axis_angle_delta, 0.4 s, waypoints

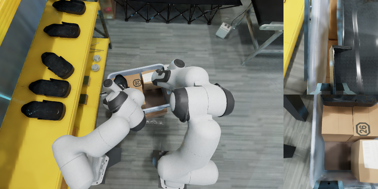R 538 -191 63, -5 17 -98, 96 27 0, 0. L 488 208 -137, 1 0 -100, 31 -95 0, 4. Camera 72 -49 1120, 33 2 -94, 6 -100 0

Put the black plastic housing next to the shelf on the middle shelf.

right position: 0.0 0.0 0.0; rotation: -0.76 0.59 -0.29 0.1
left position: -6.3 8.0 10.9; rotation: 0.06 0.14 0.99 4.9; gripper: 0.0
